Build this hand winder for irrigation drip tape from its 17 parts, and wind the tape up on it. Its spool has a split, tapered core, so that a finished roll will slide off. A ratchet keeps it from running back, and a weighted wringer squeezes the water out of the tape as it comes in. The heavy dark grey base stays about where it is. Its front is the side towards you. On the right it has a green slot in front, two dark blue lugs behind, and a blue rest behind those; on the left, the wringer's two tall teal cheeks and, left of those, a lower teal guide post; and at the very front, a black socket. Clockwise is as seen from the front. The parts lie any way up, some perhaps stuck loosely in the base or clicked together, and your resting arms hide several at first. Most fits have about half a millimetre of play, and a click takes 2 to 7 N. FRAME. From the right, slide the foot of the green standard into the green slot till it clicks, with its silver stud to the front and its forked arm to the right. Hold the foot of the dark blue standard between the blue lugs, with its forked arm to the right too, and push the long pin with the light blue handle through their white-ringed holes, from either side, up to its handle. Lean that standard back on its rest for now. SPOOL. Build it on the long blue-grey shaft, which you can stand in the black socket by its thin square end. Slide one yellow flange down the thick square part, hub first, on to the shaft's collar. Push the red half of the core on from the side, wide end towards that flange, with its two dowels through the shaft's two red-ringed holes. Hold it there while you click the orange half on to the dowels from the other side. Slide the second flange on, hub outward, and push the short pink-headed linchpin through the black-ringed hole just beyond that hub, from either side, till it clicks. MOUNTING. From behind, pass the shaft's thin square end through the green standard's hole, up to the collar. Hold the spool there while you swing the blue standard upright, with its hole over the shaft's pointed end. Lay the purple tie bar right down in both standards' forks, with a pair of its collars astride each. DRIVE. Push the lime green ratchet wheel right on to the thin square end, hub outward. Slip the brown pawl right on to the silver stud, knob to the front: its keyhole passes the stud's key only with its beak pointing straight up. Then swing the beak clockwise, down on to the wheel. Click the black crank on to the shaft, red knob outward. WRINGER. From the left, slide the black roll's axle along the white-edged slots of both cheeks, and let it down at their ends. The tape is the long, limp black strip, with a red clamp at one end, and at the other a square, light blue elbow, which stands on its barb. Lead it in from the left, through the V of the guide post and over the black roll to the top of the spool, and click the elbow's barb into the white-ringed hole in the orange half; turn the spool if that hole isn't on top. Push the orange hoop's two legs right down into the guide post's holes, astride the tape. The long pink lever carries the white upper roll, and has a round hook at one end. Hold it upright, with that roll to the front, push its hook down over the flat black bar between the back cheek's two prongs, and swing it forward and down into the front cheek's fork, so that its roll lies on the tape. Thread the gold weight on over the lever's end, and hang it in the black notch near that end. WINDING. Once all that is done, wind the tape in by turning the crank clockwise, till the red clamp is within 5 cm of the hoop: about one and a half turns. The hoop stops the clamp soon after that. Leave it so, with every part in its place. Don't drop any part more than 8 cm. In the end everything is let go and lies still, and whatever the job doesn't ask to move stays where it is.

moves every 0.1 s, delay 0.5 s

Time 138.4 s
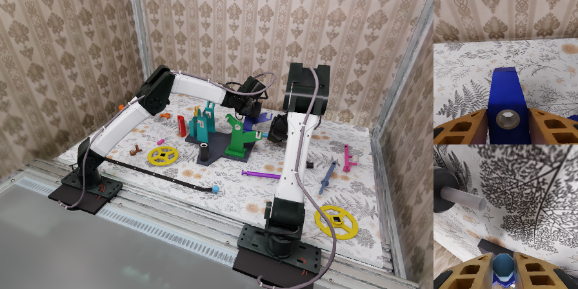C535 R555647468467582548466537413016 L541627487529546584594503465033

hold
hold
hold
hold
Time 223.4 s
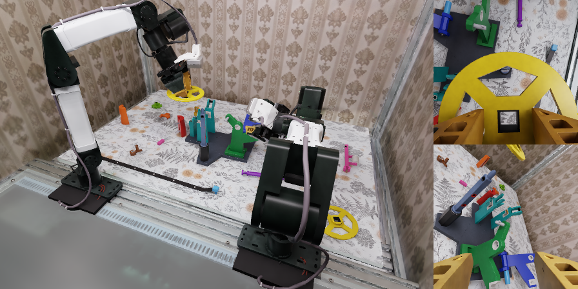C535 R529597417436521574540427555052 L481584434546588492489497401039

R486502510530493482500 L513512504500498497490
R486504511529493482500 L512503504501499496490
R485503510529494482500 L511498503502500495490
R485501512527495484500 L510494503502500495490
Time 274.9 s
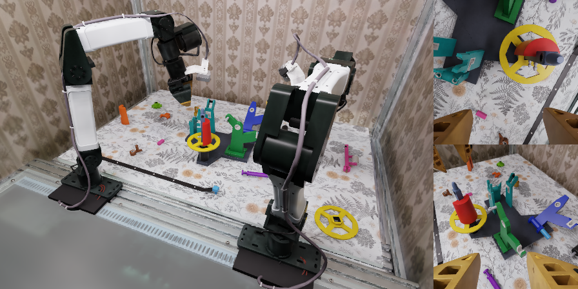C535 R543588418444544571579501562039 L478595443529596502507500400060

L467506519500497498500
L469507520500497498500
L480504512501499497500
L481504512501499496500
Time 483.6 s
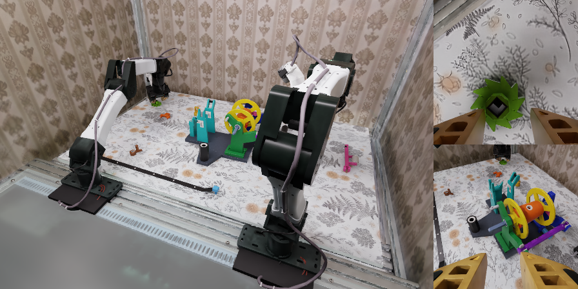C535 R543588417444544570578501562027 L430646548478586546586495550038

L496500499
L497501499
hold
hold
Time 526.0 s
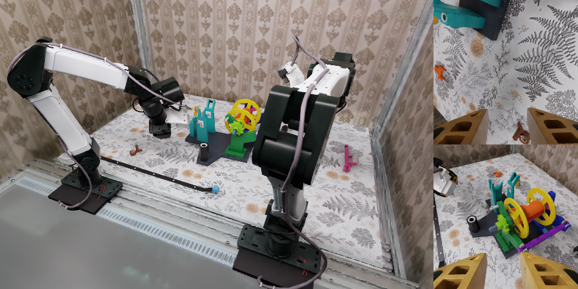C535 R543588417444544570578501562028 L457623441509586551513549414033

L464509491471484510500
L465507492472484510500
L467506492471484509500
L471508492474486507500
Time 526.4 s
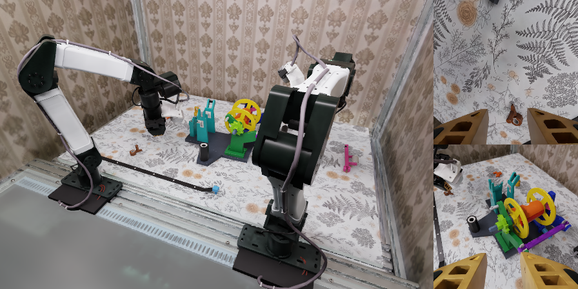C535 R543588417444544570578501562028 L449625446497594535527535410033

L476509491476489505500
L482507487480494504500
L486506485482496504500
L487506485483498504500
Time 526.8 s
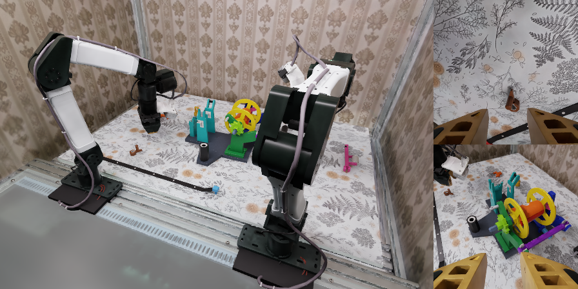C535 R543588417444544570578501562028 L441627449488598517544520412033

L487507485483498504500
L486508485484498504500
L487507483484499504500
L487507481485499504500
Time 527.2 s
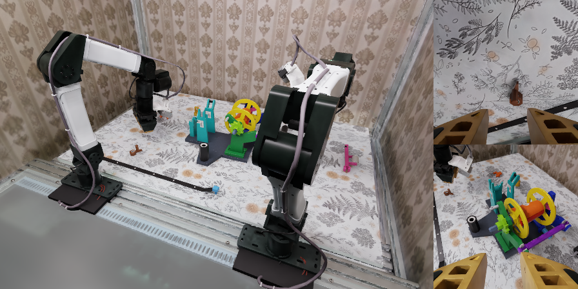C535 R543588417444544570578501562028 L435629452485599504555512418033

L486508480484500505500
L487508479484500504500
L488508479484500504500
L489507479485501504500
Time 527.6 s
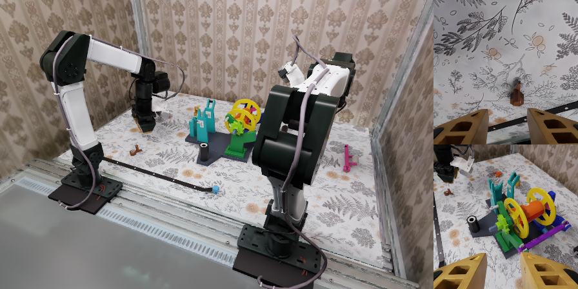C535 R543588417444544570578501562028 L433631453484599500559509420033

L489506478485501504500
L489506478485502504500
L489506478485502504500
L489505479486501504500
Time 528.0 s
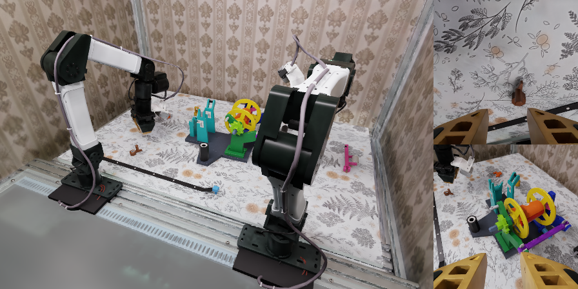C535 R543588417444544570578501562028 L432632453484599499560509421033

L491502482489501504500
L493499486492501503500
L495498490495501502500
L496498494497500502500
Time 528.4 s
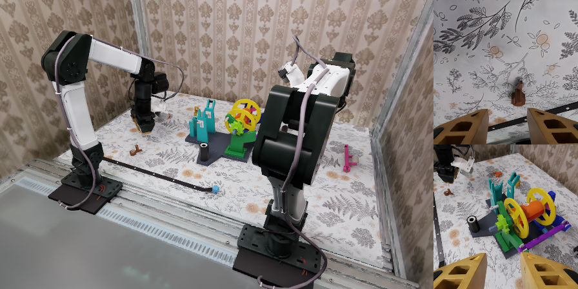C535 R543588417444544570578501562028 L432632453484599497560507420033

L498499497
hold
hold
hold
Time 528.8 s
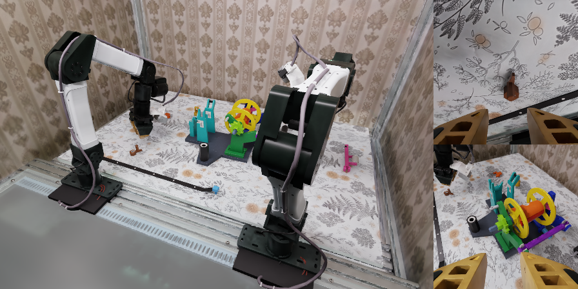C535 R543588417444544570578501562028 L431634449482598488559501419033

hold
hold
hold
hold
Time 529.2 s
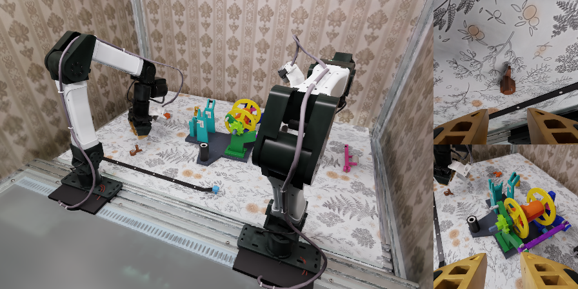C535 R543588417444544570578501562028 L430633448481597485559500419033

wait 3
L500503502502500499500
L500506503503500499500
L500506503503500499500
L500508504504500498500
L501508506505500498500
L501508505505500498500
L501507506505500498500
L500508506505500498500
L500508506504500498500
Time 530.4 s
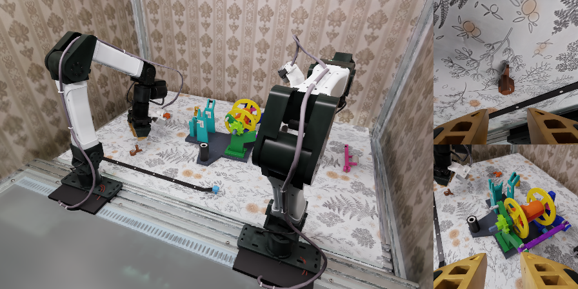C535 R543588417444544570578501562028 L429634447480597484559499419033

L500509506504500498500
L500509507504500498500
L500509506504500498500
L500509506504500498500
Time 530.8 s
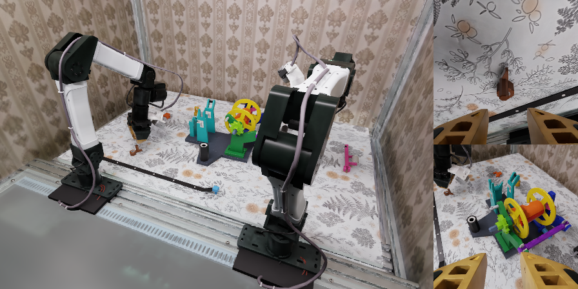C535 R543588417444544570578501562028 L429637446480597484559499419033

L500510507504500498500
L500509507504500498500
L500510507504500498500
L499511507504500499500
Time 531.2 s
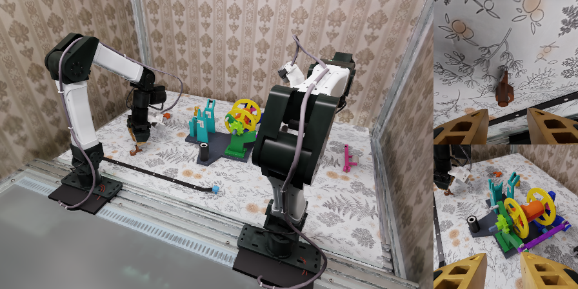C535 R543588417444544570578501562028 L428639445480597484559499419033

L500510506503500499500
L499510507503500499500
L499511507503500499500
L499510506504501499500
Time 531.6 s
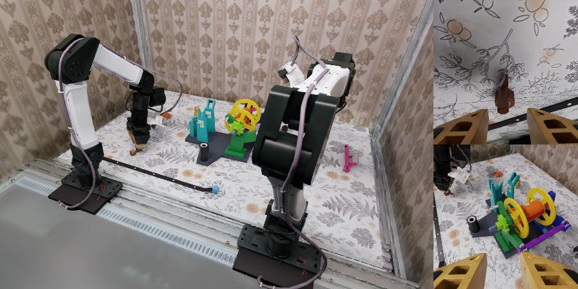C535 R543588417444544570578501562028 L428641445480597485559499420033

L498510504503501499500
L498509504
L498507504502500499500
L499505505
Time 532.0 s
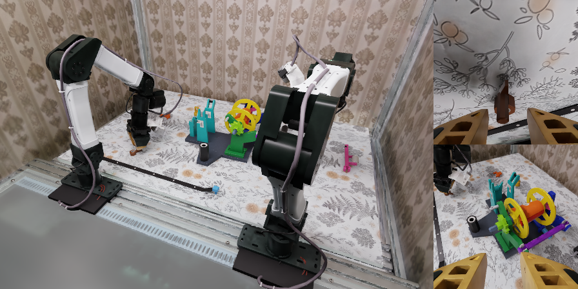C535 R543588417444544570578501562028 L427643445480597485560499420033

L500504506503501499500
L501504506503501499500
L500503506503501499500
L500503506503501499500
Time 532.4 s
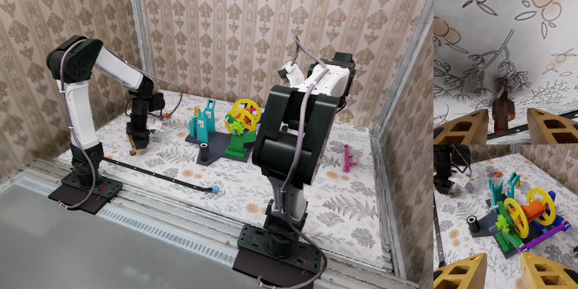C535 R543588417444544570578501562028 L426646444480597484560499420033

L500503506
L500502505
L500501504
L500500503
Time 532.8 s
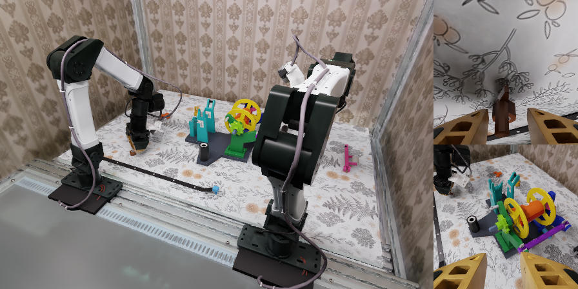C535 R543588417444544570578501562028 L426646444480597484560499420033

hold
hold
hold
L499500500500500501467
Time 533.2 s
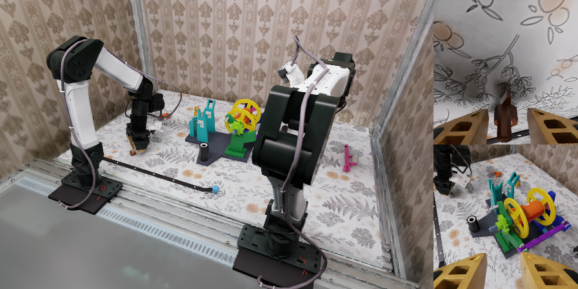C535 R543588417444544570578501562028 L426647445481597485560500420033

L499500500500500501467
L499500500500500500486
L501500499500500500491
L501500499500500500491
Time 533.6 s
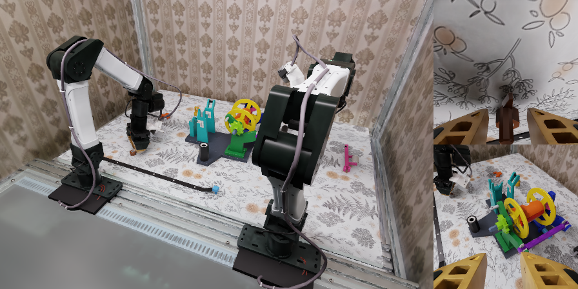C535 R543588417444544570578501562028 L427647445482597486560500420033

L501500499500500500491
hold
hold
hold
